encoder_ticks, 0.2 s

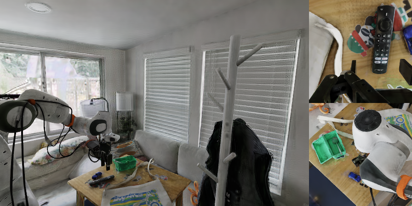R joints 3 -15 16 -135 3 119 22, 429 149 98, -1 -4 -100, 7 100 -4, 69. Camera -36 -735 621, 70 71 -13, 71 -70 2
2084,1874,2231,511,2079,3402,2297,69

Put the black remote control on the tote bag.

2089,1885,2238,508,2095,3425,2323,70
